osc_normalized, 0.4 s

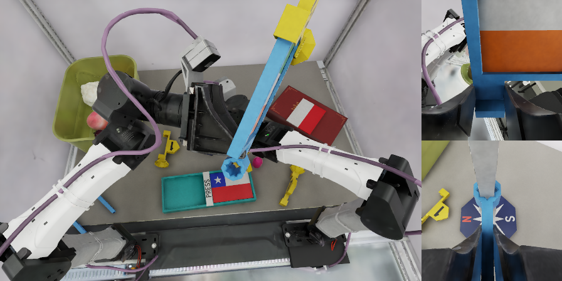R 358 -9 212, 80 41 -44, 46 -89 0, 14. L 116 -25 499, -38 -91 18, -58 38 72, 38. Camera -33 32 816, 45 -3 -89, -7 -100 -1

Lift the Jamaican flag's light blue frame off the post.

[-0.002, -0.003, 0.198, 0.000, 0.000, 0.000, 1.00, 0.000, 0.000, 0.000, 0.000, 0.000, 0.000, 1.00]
